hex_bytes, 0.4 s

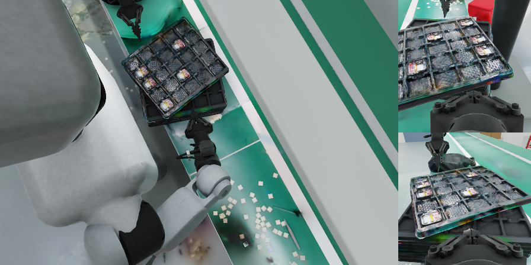R -24 1037 273, -23 51 83, 96 0 27, 0. L -213 1032 532, 23 70 -68, -95 0 -32, 0. Camera 1144, 0 98 18, 100 0 0

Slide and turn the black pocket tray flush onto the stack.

7F680985C800800800FF67FF80082980180780BFFF
